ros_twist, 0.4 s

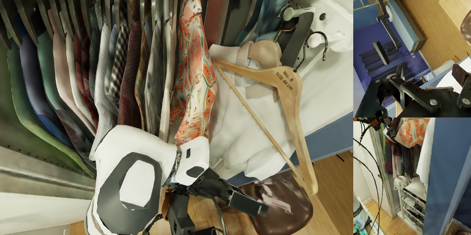R 276 -160 614, -46 -80 -38, 47 14 -87, 88. Camera 298 13 1036, 47 -10 -88, -20 -98 1

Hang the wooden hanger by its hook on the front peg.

twist: {linear: {x: -0.030, y: 0.002, z: -0.086}, angular: {x: 0.00, y: 0.00, z: 0.00}}
gripper: {position: 0.088}
